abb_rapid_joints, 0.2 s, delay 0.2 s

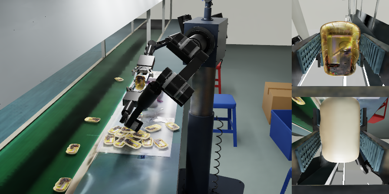R joints -18 71 -81 131 38 109, 378 177 300, -13 89 -44, -98 -17 -5, 59. L joints 54 16 -93 -13 -73 152, 378 181 266, 17 -97 15, 98 17 5, 59. Torso joints 297. Base. Camera -323 1821 851, 35 -87 -34, -93 -38 0
T_ROB_R: MoveAbsJ [-18.1,70.8,-81.2,131.2,38.1,108.6], vmax, fine, tool0;
T_ROB_R: g_MoveTo 59.2;
T_ROB_L: MoveAbsJ [53.9,15.7,-92.8,-13.4,-73.4,151.6], vmax, fine, tool0;
T_ROB_L: g_MoveTo 58.8;
Set_torso [296.9];
Set_base [0.0,0.0,0.0];

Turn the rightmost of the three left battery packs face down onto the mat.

T_ROB_R: MoveAbsJ [-12.6,67.9,-83.5,125.2,43.3,117.4], vmax, fine, tool0;
T_ROB_R: g_MoveTo 54.1;
T_ROB_L: MoveAbsJ [55.8,28.2,-84.7,-16.9,-75.8,155.8], vmax, fine, tool0;
T_ROB_L: g_MoveTo 84.4;
Set_base [0.0,-0.1,-0.3];
